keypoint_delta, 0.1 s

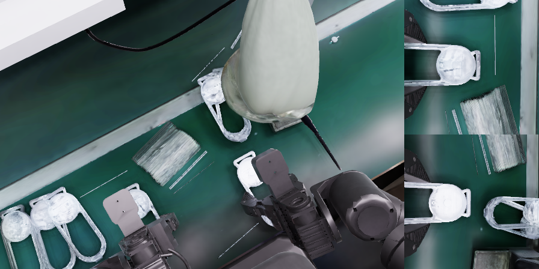R 129 1029 181, -20 91 36, 87 -1 49, 64. L -110 1033 98, -14 96 24, 87 0 49, 64. Camera 1051, 0 96 28, 100 0 0

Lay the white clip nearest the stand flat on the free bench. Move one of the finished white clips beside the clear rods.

R500508500485500490516500507 L501508499515501509484501490
